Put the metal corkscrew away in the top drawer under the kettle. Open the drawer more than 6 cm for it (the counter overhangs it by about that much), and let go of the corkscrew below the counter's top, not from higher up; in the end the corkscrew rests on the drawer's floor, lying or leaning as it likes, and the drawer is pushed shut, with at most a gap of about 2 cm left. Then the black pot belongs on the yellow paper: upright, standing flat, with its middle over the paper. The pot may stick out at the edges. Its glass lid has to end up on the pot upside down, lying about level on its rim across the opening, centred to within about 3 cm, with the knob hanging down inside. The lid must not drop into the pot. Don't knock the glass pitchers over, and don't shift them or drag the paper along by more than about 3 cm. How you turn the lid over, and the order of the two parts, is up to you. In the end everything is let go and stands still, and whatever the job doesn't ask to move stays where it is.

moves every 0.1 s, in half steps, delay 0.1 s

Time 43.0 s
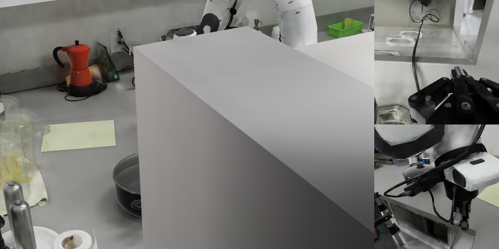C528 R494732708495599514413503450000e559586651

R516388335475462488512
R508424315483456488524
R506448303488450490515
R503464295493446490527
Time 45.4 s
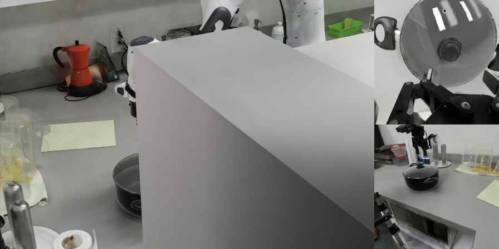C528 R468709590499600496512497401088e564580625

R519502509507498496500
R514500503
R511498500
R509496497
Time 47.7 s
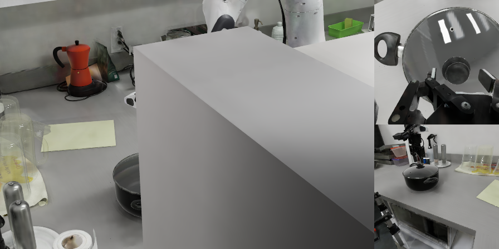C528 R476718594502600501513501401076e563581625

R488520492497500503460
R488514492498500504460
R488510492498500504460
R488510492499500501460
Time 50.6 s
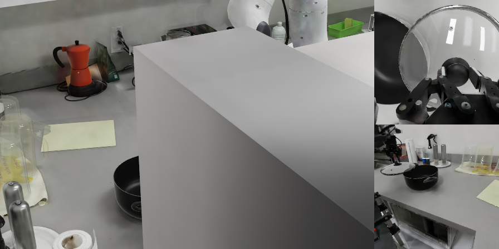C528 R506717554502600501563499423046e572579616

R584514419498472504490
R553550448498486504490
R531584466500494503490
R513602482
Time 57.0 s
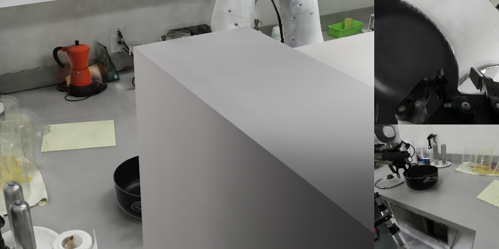C528 R503738581500600499592499462050e558583622

R490514495503500500460
R490514495503500500460
R493514496501502499462
R496510496501502499471
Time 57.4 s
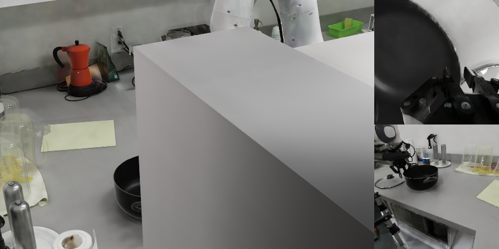C528 R502739580500600500592500462025e558584621

R497506497500500500480
R500502500500500500489
hold
hold
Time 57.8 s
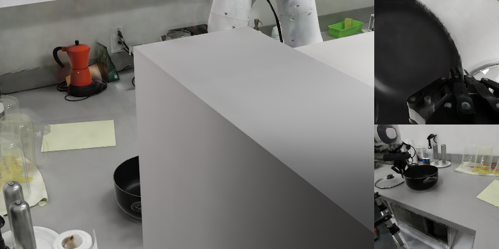C528 R501740580500600500592500461004e556585621

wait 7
R501490501
R501480501
R501456501
R501432501
R501402501
R501378504
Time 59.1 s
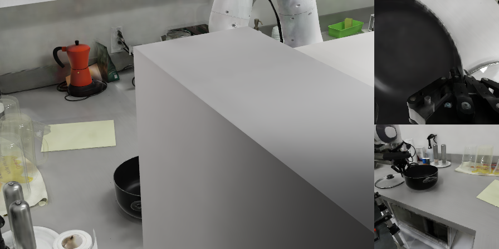C528 R502738579502600499592498461004e558584622

R495390510503498506496
R494412511504498507496
R497440514504498507496
R499458514503498506496
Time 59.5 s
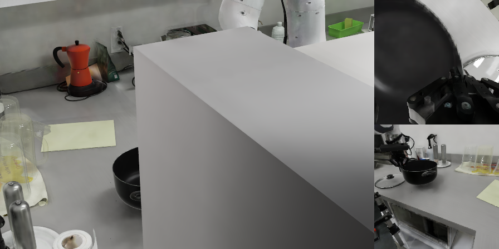C528 R502728578503600499592497461004e567580622

R498468513
R495468510
R493468507501500507496
R491470503501500507496
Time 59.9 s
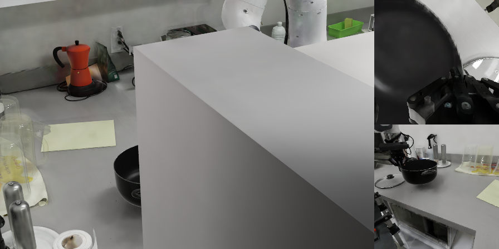C528 R502727579503600499592497461004e570579622

R494478503
R497488500
hold
hold
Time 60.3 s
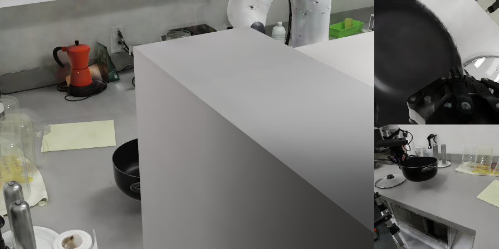C528 R502723580500600500592500462004e574577621

R499506499
R497506497
R497506497
R496506496
R496506496
R496504496
R496504496
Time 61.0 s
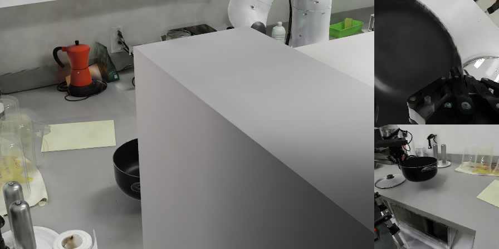C528 R502723580500600500592500461004e574577621

R494502497
R493500496
R493500496
R494500497
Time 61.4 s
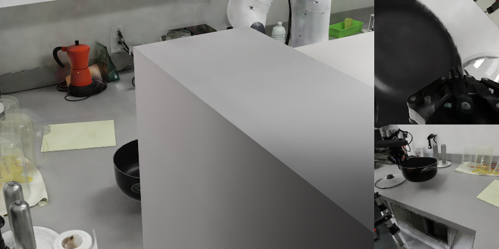C528 R502724580500600500592500461004e574577621

hold
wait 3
R493496510500502500496
R484494518500504500496
R466494540500508500496
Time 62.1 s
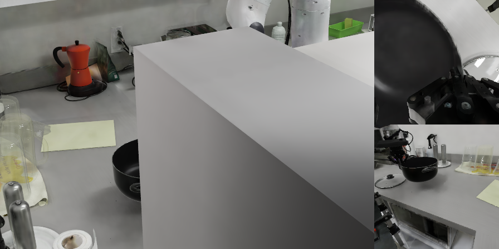C528 R501724580500600500592500461004e573578622

R450494558501512499496
R431498578501518499496
R419500592503520497496
R411502602502520496496
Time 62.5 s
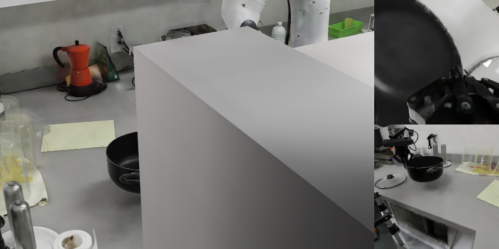C528 R493723588499600499589501454004e571578624

R410504606503520494496
R407506606503520494496
R407506603504520496496
R406506601504520496496
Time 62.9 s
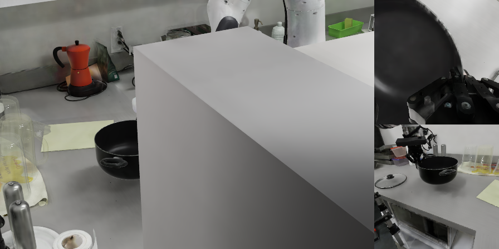C528 R479722604498600498582500442004e564580628

R406506601503520494496
R403506601503522494496
R402506603503522494496
R400506604503520494496
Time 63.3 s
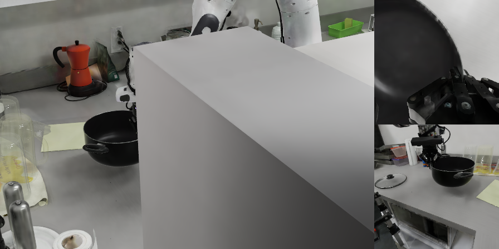C528 R465722620498600498574500433004e556584633

R400506604503520494496
R400508604503520494496
R399508605503522494496
R397510607503522494496
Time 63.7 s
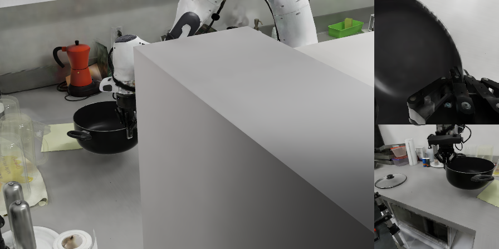C528 R450722636498600498565500424004e548590639

R394510607503522494496
R393510605502524493496
R391510607502526493496
R402518591502524493496
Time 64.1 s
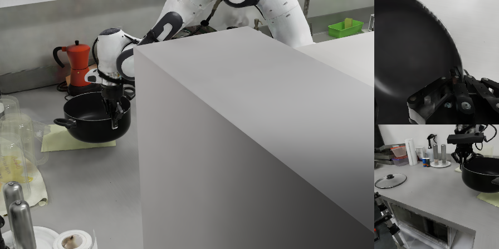C528 R435722653498600499556501417004e540598644

R412526579502522493496
R433540554500516494496
R449550536500512494496
R470560517500508494496
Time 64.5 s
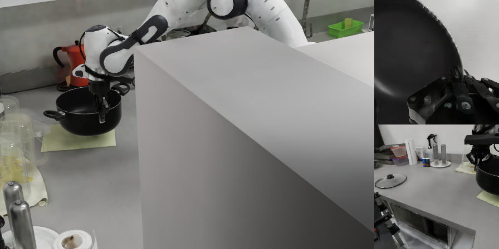C528 R423724666498600500549501413004e532608649

R486564505500506494496
R494562500502506493496
R497556500502504496496
R494546500
